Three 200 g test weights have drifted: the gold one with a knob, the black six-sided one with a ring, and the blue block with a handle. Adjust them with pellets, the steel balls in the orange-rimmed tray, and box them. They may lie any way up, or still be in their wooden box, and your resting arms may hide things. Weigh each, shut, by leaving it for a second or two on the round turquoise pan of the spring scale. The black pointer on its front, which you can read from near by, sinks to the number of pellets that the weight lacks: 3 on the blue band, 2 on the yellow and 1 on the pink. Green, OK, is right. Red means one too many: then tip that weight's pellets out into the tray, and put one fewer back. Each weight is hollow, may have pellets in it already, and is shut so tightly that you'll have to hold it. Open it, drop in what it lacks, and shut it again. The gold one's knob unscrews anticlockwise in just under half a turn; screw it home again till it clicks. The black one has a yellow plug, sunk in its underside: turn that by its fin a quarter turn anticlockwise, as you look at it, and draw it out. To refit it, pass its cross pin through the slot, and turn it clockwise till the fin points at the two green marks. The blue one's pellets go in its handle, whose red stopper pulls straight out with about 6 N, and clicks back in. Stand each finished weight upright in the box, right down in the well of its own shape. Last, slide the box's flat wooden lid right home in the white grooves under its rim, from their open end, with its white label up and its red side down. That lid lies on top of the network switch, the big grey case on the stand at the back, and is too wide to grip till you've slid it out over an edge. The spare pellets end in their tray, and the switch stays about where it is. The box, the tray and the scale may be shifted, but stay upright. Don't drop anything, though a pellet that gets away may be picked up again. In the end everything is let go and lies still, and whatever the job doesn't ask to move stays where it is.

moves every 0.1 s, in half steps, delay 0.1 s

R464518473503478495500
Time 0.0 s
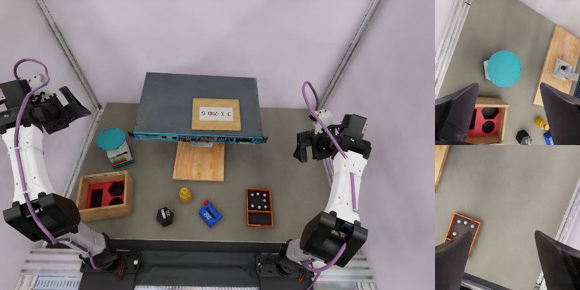C556 R584680367474572564594504533089 L384660383502563577588462529088

R430538450506458490500
R400550424509438484500
R385538423519424483500
R383530426524418481500
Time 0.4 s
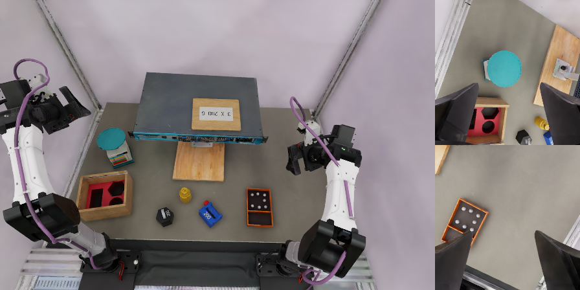C556 R575689358467576557588503547089 L384660383502563577588462529088

R382536428522418485500
R379544430518416485500
R377546434515414485500
R375548440510414485500
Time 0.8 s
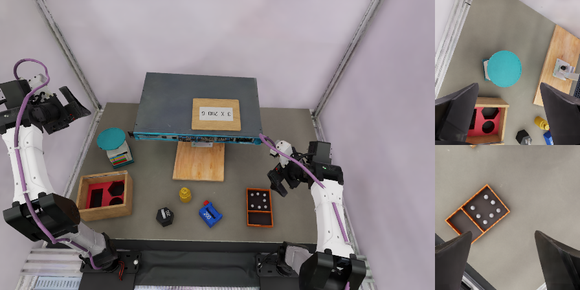C556 R557696346453576546563492578089 L384660383502563577588462529088

R376550447507414483500
R378552455503416479500
R383554463502418476500
R384560466501422473500
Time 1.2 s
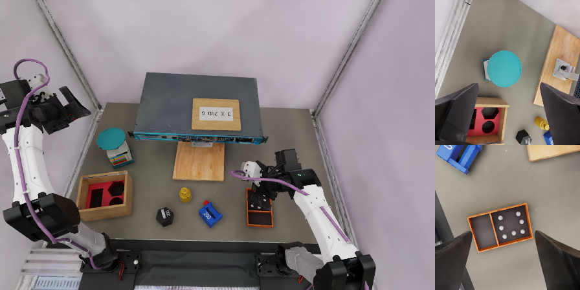C556 R536704335443580520520489597089 L384660383502563577588462529088

R386560467504424472500
R384558470506426473500
R381552475506426476500
R384546491509430480500
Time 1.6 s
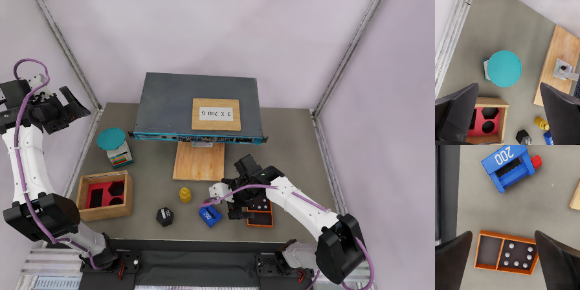C556 R518716325454588492476496597089 L384660383502563577588462529088

R384538502510432483500
R402534507510440487500
R418532507506448490500
R450514507506466494500
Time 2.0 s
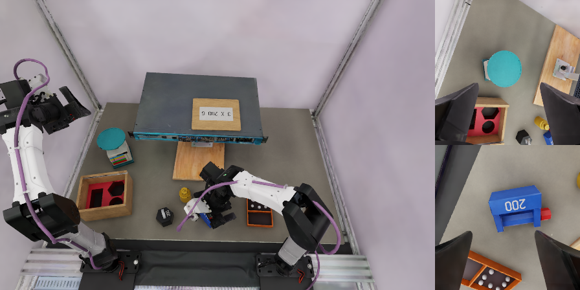C556 R502726323470593478445502584089 L384660383502563577588462529088

R474500506505480498500
R488488505503490502500
R493484505503494502500
R493484505503494504500
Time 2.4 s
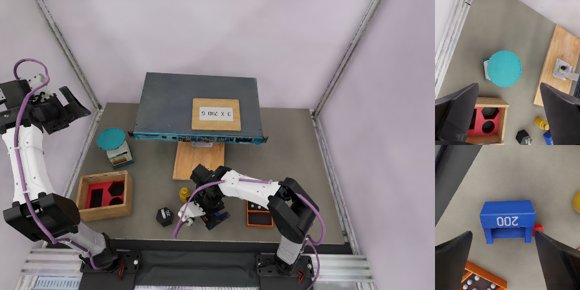C556 R498729323474594477437502578089 L384660383502563577588462529088

R493484505
R492484502
R495488502
R498492499
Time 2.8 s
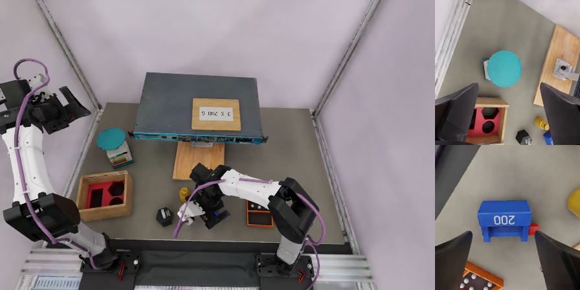C556 R497727324473594477436500577089 L384660383502563577588462529088

R499494497
R498496499
R498496499
R496496500
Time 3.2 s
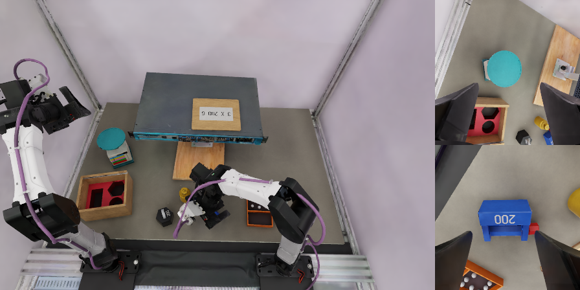C556 R497727324474594477435501576089 L384660383502563577588462529088

R496496500
R498496499
R498496499
hold
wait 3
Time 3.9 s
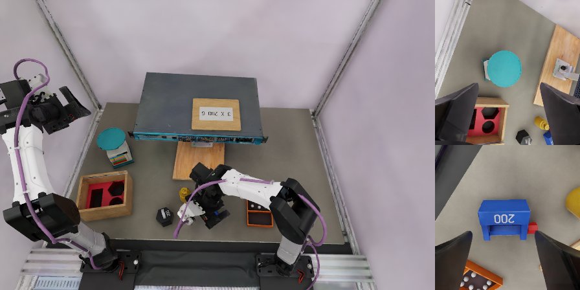C556 R497726324473594478435500576089 L384660383502563577588462529088

R496520495
R490536494
R490536494
R492548493498500499500
R499558493496500495500
R505566491495500493500
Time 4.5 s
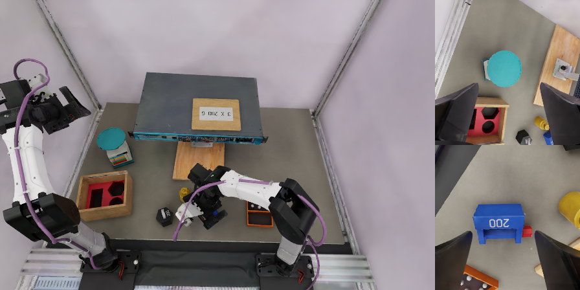C556 R495727324471593479434497575089 L384660383502563577588462529088

R506558490495500493500
R508552490496502495500
R508548493496502495500
R508550493496502495500
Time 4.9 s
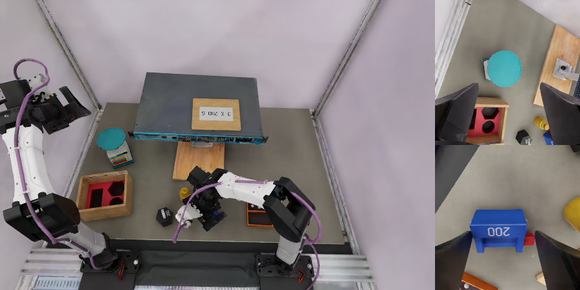C556 R494731323472593478434497575089 L384660383502563577588462529088

R508552493496502495500
R511554492494502494500
R511548492496502495500
R511542492496502495500
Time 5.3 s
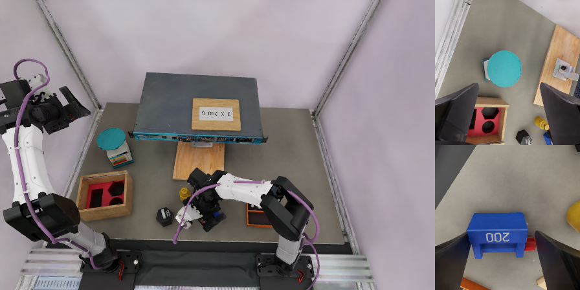C556 R494734324472593478434497575089 L384660383502563577588462529088

R512536491496502495500
R512534491494502494500
R512532491494502494500
R512532491495502493500
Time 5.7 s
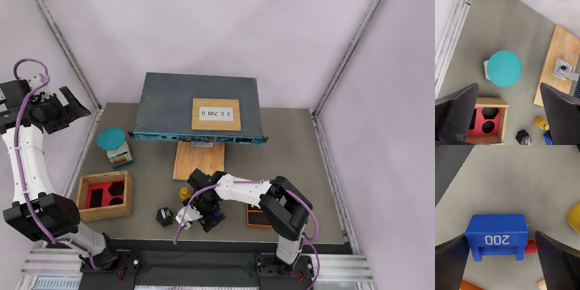C556 R494735324472593479434497575089 L384660383502563577588462529088

R511528492496502495500
R507518495
R503506499
hold
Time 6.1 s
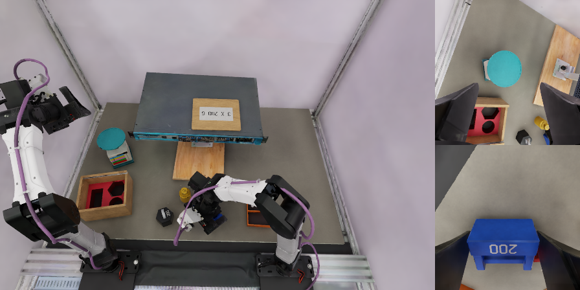C556 R495739322474594477434500575089 L384660383502563577588462529088

hold
hold
hold
R501498498498500499460
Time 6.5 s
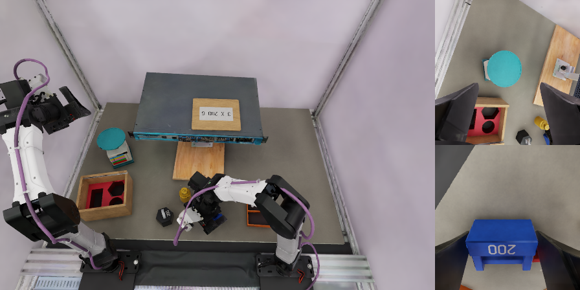C556 R495739322473594477434500575089 L384660383502563577588462529088

R501500498498500499460
R501500498498500499460
R501498498500500500460
R499498497500500500460
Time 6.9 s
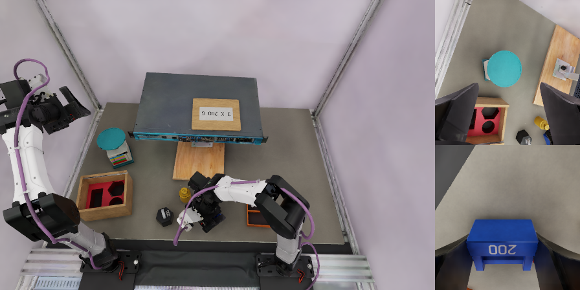C556 R495739322473594477434500575074 L384660383502563577588462529088

R500498500500500500460
hold
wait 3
R504472497499504502490 L517502486505514507460
R508444498498506503490 L534506471508528514460
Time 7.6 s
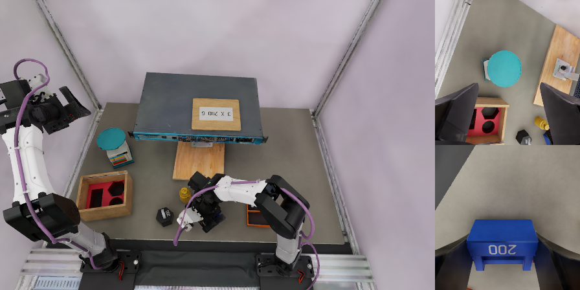C556 R495739322473594477434500575074 L384660383502563577588462529083

R520436493495518509490 L563510448519548524466
R530428491495528518490 L584492435533566535494
R539428487495542525490 L600478432546580541500
R550436480493550528490 L607470436553588545500
